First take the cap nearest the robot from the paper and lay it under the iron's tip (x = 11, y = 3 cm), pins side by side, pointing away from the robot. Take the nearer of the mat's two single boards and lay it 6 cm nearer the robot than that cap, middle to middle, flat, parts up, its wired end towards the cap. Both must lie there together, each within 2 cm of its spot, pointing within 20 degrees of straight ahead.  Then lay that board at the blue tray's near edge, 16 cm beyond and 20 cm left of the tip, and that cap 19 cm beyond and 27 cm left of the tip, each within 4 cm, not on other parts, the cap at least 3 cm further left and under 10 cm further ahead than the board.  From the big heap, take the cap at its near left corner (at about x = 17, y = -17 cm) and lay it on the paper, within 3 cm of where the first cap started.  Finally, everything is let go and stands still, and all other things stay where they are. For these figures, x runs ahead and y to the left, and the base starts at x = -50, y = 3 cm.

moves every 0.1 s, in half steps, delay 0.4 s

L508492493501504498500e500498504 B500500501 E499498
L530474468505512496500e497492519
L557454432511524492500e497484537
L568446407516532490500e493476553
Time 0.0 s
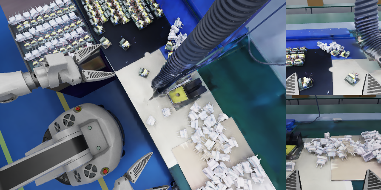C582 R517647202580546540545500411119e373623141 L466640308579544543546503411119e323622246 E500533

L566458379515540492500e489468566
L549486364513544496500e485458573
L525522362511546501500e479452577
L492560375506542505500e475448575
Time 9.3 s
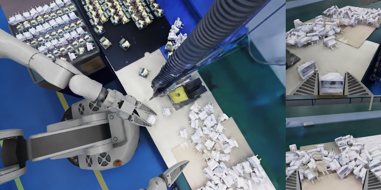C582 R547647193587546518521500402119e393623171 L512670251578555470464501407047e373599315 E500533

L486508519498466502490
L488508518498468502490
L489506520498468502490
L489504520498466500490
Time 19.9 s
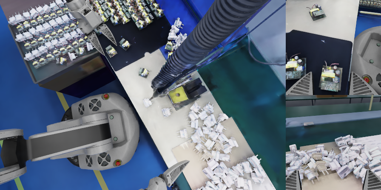C582 R547647193587546518521500402119e393623171 L460673335537584461427500431067e355572335 E500533

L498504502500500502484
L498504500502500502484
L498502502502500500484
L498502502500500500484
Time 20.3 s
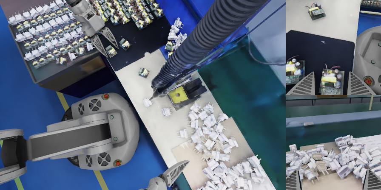C582 R547647193587546518521500402119e393623171 L461675334537584461427501432051e357573334 E500533

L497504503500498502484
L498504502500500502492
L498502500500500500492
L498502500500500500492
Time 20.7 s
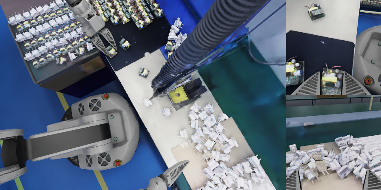C582 R547647193587546518521500402119e393623171 L461675334537584461427501432038e357573334 E500533

hold
L498488500
L498474500
L500462500e492468507
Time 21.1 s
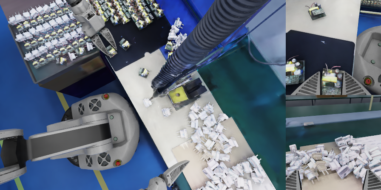C582 R547647193587546518521500402119e393623171 L461675334537584461427501432038e356573334 E500533

L502456498e494466507
L517440496502490498490
L521438478500484498490
L506466483500490500490
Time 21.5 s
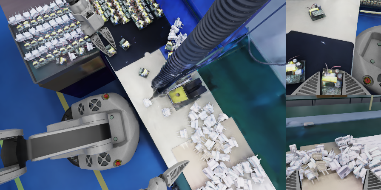C582 R547647193587546518521500402119e393623171 L460672333536585460427499432038e355570335 E500533

L497492497
hold
L502496498
L502496498
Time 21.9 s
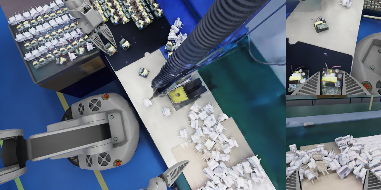C582 R547647193587546518521500402119e393623171 L462663331539585464431501427038e352566336 E500533

L502496498
L502496498
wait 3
L515500489500492500490
L527500479500484500490
L533502460500476500490
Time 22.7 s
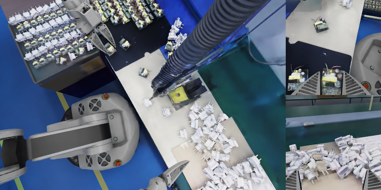C582 R547647193587546518521500402119e393623171 L462663331539585464432500427038e351565336 E500533

L535504450500470500490
L530508439500470502490
L529510435499468504490
L514510454499482504490e508542492
L511510451500484502490e508550490
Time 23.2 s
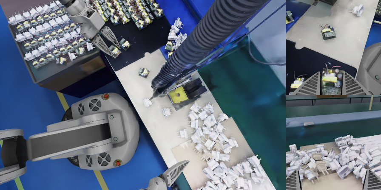C582 R547647193587546518521500402119e393623171 L472661323547584473448501414038e351567336 E500533

L517510440500476502490
L516510428498476502490
L515508430498478502490
L513510433498480502490e532568466
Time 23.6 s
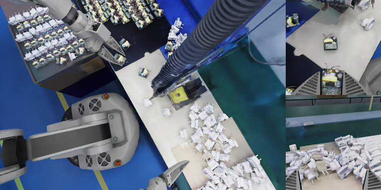C582 R547647193587546518521500402119e393623171 L477661315551584482465502406038e353576334 E500533

L513508433496482501490e532542474
L517500452500480500490
L518498457500480500490
L518498453498482500490e531532470
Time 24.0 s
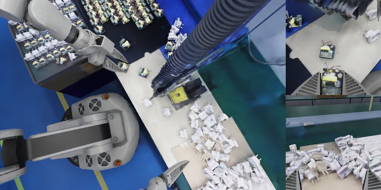C582 R547647193587546518521500402119e393623171 L480662302553584490481500402038e358589328 E500533

L518498457500482500490e530522476
L518496463500484498490
L517494467498484498490
L514498466498486500490
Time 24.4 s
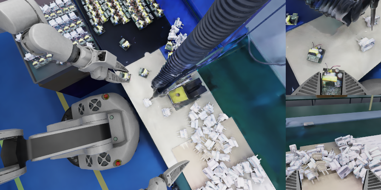C582 R547647193587546518521500402119e393623171 L482662294553585497493501400038e363595323 E500533

L517494471498486498490
L525476506503482495490
L529468508503484495490e543384528
L537460510502484492490
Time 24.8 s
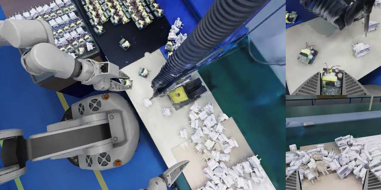C582 R547647193587546518521500402119e393623171 L483664282551586501503499400038e370590323 E500533

L537460498502484490490
L532468486502486492490e555404490
L543452489500484490490
L545456479498484489490
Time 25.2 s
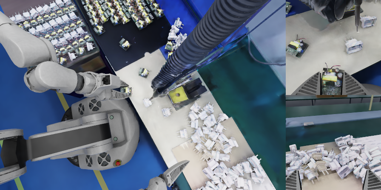C582 R547647193587546518521500402119e393623171 L484665281551586506511501401038e377574326 E500533

L541464472500484492490
L540470466499482494490e574414434
L545466463502480492490
L551468454502476490490
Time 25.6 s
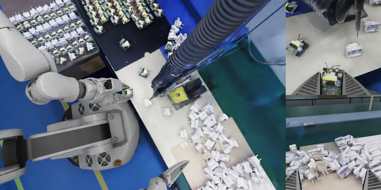C582 R547647193587546518521500402119e393623171 L485665277550586512522501402038e389557322 E500533

L543486452501474494490
L538506457501478494490
L528522465501484496490
L513530476500488498490
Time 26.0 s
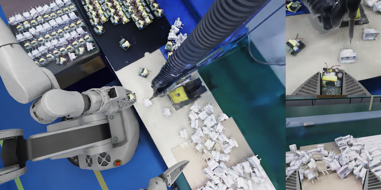C582 R547647193587546518521500402119e393623171 L489664271548586520537501407038e402546309 E500533

L507530487500492498490e519504449
L503530495e514498456
L514512491
L511510494500498498490
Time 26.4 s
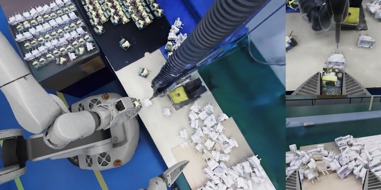C582 R547647193587546518521500402119e393623171 L494668264546585527550501413038e411543292 E500533

L505512497
L502512498e506492471
L502512498e506488471
L513500495
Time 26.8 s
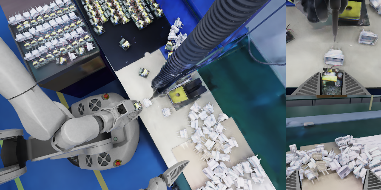C582 R547647193587546518521500402119e393623171 L495672263546585528551501414038e414544286 E500533

L509504498
L504506501500498498527
L504506501500498498527
L504504501500500498518
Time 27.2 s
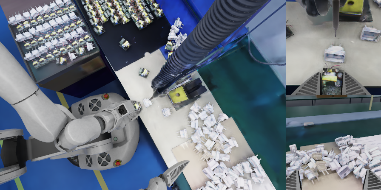C582 R547647193587546518521500402119e393623171 L495674263545585528551501414038e414544283 E500533

L502502502e502494492
Le499492494
L507494497
L504496499
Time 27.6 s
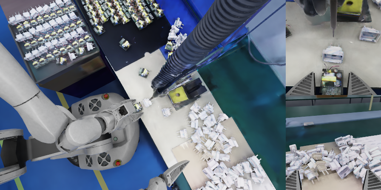C582 R547647193587546518521500402119e393623171 L495676263545584528552501414063e415544281 E500533

L504498501
hold
hold
hold
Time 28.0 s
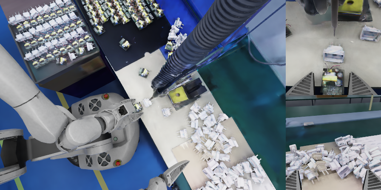C582 R547647193587546518521500402119e393623171 L495676263546584528552501414063e415544281 E500533

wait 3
L491484494
L482468490500502500500
L478464489500508502500
L480464489500512500500
L489478495500508500500
L497492497
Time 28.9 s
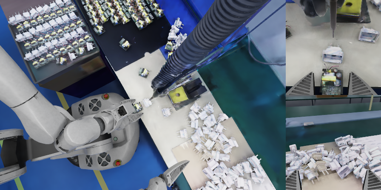C582 R547647193587546518521500402119e393623171 L494673261546584528551501414063e414541282 E500533

hold
L497500497
L497500497
L497502497
